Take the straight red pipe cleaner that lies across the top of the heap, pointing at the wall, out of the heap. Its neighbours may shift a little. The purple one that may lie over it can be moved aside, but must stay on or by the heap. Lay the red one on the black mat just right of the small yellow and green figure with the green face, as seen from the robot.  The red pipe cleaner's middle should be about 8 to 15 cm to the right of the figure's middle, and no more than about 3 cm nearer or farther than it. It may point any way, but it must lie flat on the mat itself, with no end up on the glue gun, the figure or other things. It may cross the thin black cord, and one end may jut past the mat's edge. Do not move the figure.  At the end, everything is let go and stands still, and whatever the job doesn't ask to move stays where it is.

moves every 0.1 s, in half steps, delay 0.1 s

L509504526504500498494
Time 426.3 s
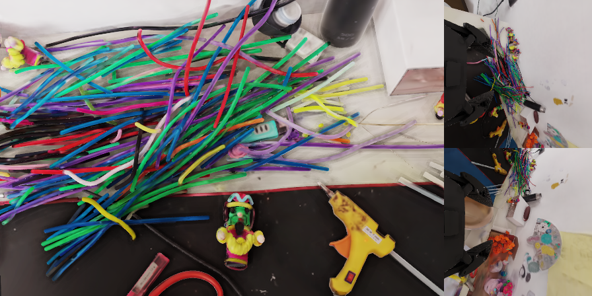C570 R662632296461559571588499548093e640613183 L442634270523559577596499473092e488614166

L517508551506500498494
L530510576508502496486
L537510588510504495489e480512529
L551512597512504493482e480512531
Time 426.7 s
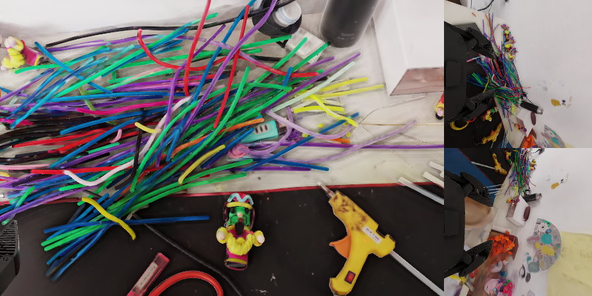C570 R662632296461559571588499548093e640613183 L446636282523555580596499473083e487617171

L559520597508504494486
L573522600506502492478
L579524598506502492484
L589530591504504492477e498516540
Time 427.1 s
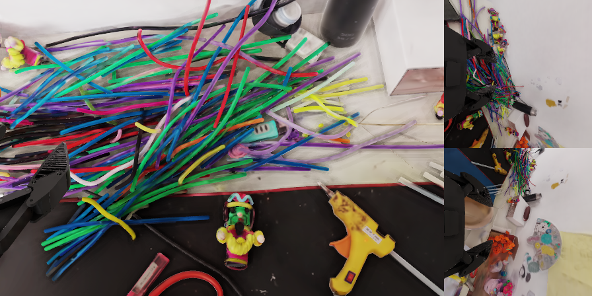C570 R662632296461559571588499548093e640613183 L457640301526550583596497472062e485621179

L594536583500502492483e492512536
L597546565494502496476
L601548555492504498483
L598554539492504498477
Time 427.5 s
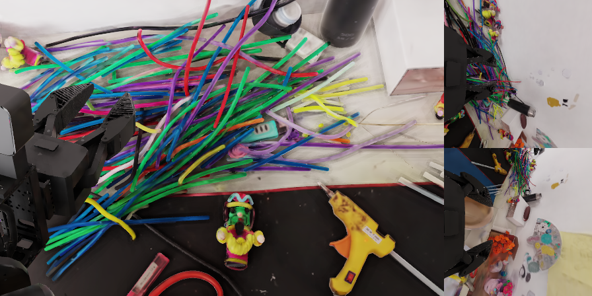C570 R662632296461559571588499548093e640613183 L474648317527550582596494473036e486624186

L593556527490502499483e503506516
L584562510486500503484e495502510
L576560502486502507491
L565558491488502507495
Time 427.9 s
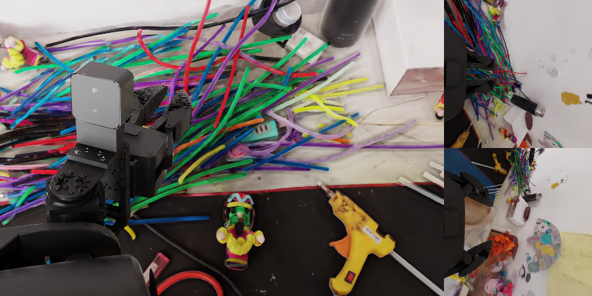C570 R662632296461559571588499548093e640613183 L491661321526557578596493474015e488625190

L557554487488502505500
L543548482488502505500e488498497
L535542482490502505500e480496497
L515522489496502506500
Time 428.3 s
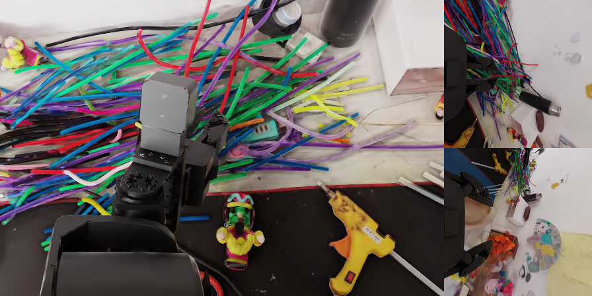C570 R662632296461559571588499548093e640613183 L501671318523564573596495474012e489626191

L508508494
hold
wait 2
L503506512
L509510526
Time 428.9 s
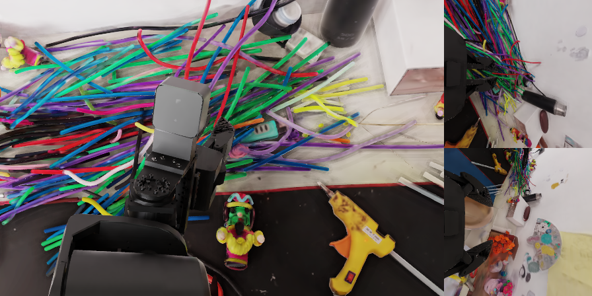C570 R662632296461559571588499548093e640613183 L502673318523566572596496473012e488625191

L512510541
L514508545e486504545
L512510541e482502543
L506510536
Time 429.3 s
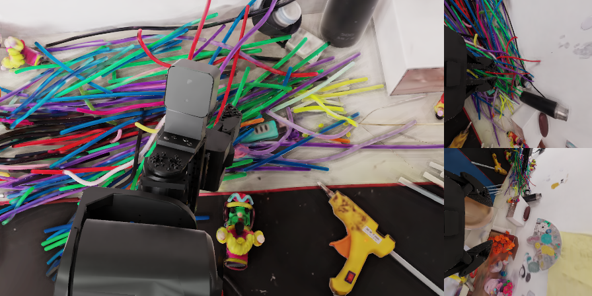C570 R662632296461559571588499548093e640613183 L505676325523566572596496473012e487626197

L508512530
L508510528
L507512524e487498525
L505514522e483498523
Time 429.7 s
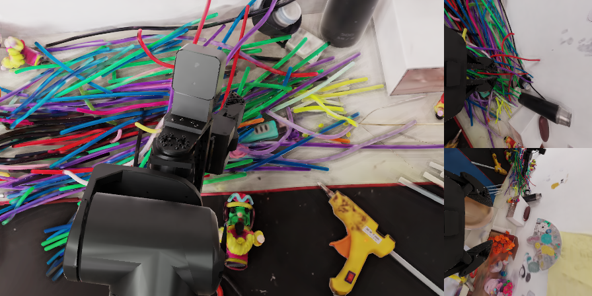C570 R662632296461559571588499548093e640613183 L506679330523566572596496473012e486627203

L501512516
L503510512
L502506506498502500495
L500504502498502500495
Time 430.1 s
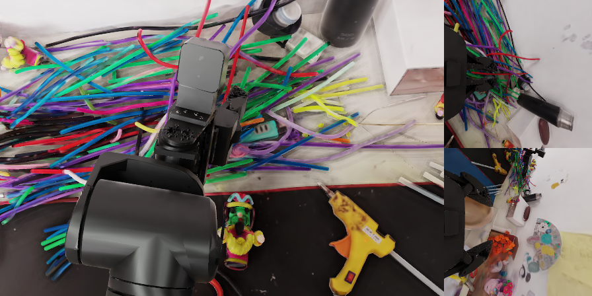C570 R662632296461559571588499548093e640613183 L507680333523566572596497473011e485627206

L500504500498500500495
L502504498500500500495e490498501
L502504498e490498501
hold
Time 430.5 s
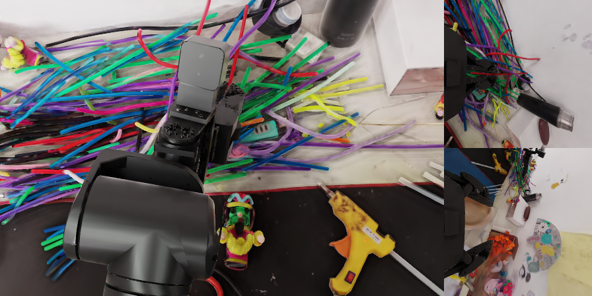C570 R662632296461559571588499548093e640613183 L507681333523566572596497472003e484626206

hold
hold
L498496492496500500508
L497490486492500502500
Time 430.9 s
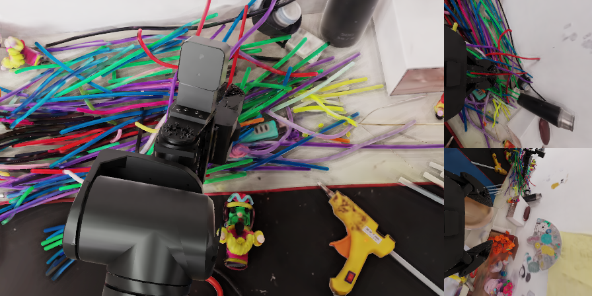C570 R662632296461559571588499548093e640613183 L507681333523566571596497472003e483626206

L493490476492500504500
L492488470494500502500
L488490455490500501500
L485490447488500503500
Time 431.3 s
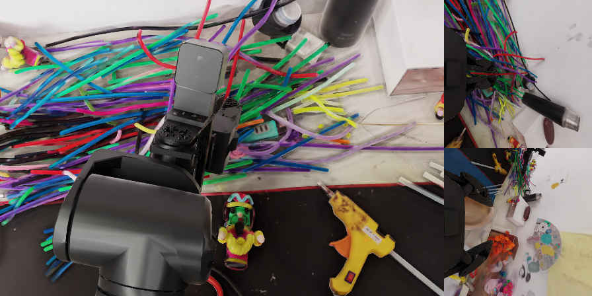C570 R662632296461559571588499548093e640613183 L505680326522572566596496472003e482626205

L485484441486500505500
L485482437484500505500
L503480436488496501500e499498480
L523480435492492498500
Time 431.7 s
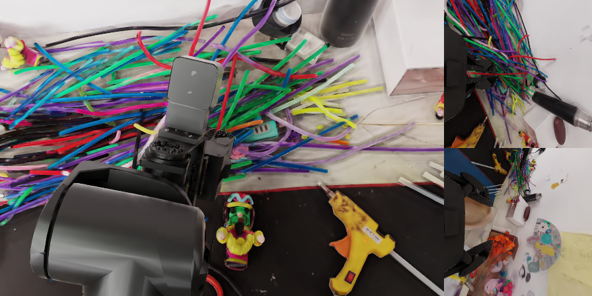C570 R662632296461559571588499548093e640613183 L503679313520580557596495474003e481625201

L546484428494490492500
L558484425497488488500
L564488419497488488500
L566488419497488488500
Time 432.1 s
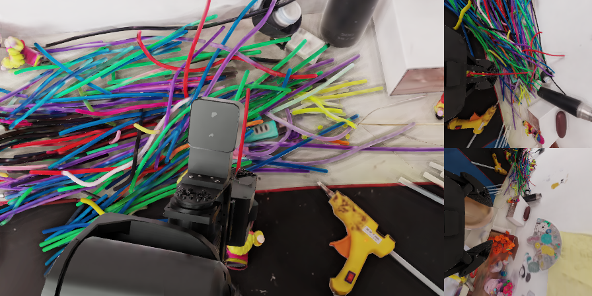C570 R662632296461559571588499548093e640613183 L511676298519582554598489482003e490625190

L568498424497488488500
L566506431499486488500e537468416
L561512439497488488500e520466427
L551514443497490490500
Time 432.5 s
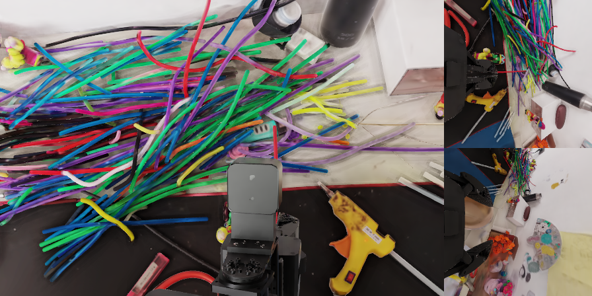C570 R662632296461559571588499548093e640613183 L524677283521581554598481492002e501621175

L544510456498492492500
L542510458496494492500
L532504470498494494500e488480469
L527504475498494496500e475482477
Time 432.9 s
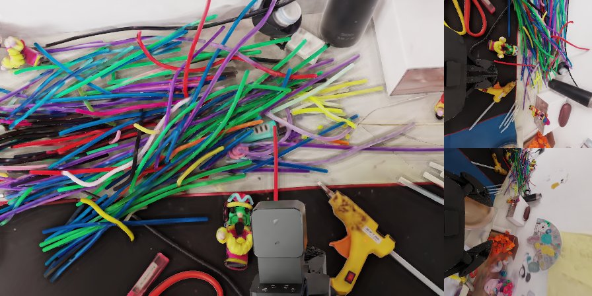C570 R662632296461559571588499548093e640613183 L533680274522581554597475498001e504615165

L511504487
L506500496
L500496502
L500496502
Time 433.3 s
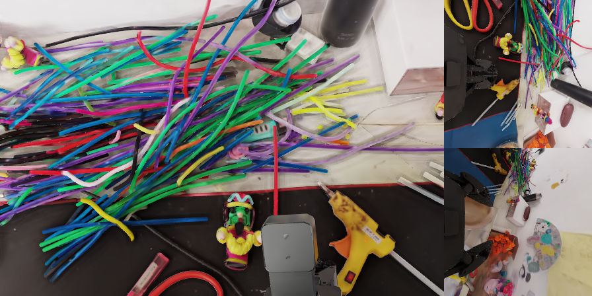C570 R662632296461559571588499548093e640613183 L535681272522582553597474500001e501614163

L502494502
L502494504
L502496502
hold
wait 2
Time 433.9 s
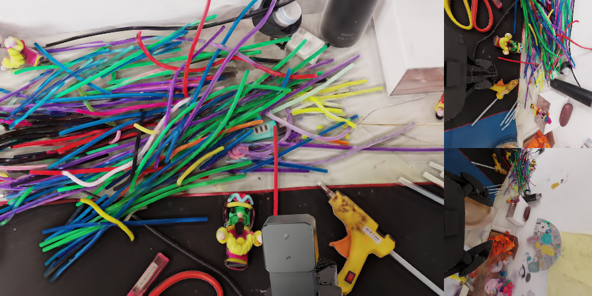C570 R662632296461559571588499548093e640613183 L535680272522582553597474500001e501614163

L493502516500500504514
L484504531500502506514
L479502553500502508511e491540562
L471504561497500512500e490544576
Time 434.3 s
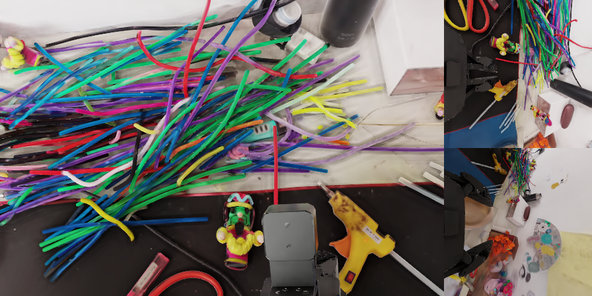C570 R662632296461559571588499548093e640613183 L534681275520583552597477499012e502617168

L466504570497502514500
L468504574497502512500
L472502571499500510500
L475502561499500510500e484520571
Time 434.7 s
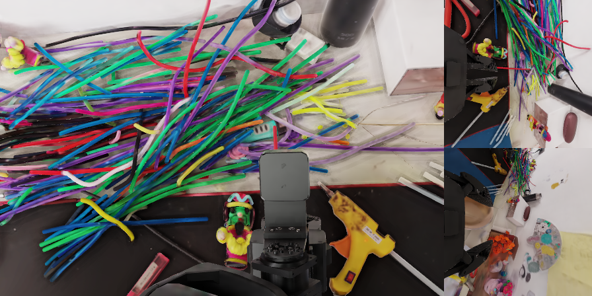C570 R662632296461559571588499548093e640613183 L528682287514586549599485498015e501625183

L480502545499502510500e477514559
L478504539500502508500
L491502522
L495498510
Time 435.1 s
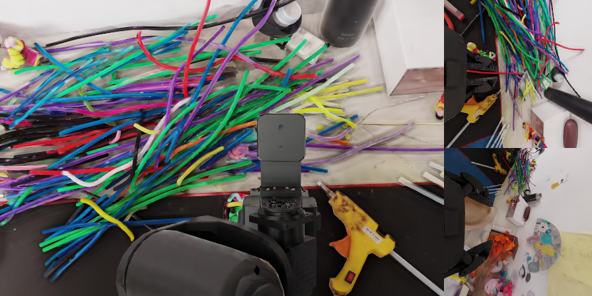C570 R662632296461559571588499548093e640613183 L524683296509587549600491497015e499627193

hold
hold
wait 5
L502512506
L501522510
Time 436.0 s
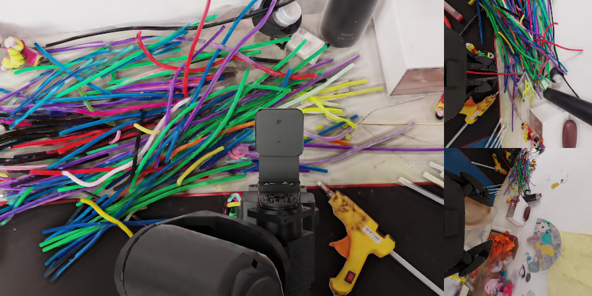C570 R662632296461559571588499548093e640613183 L524683297509587549600491498015e499628194

L501526510
L501526510e463498514
L501520510e457498516
L496520506
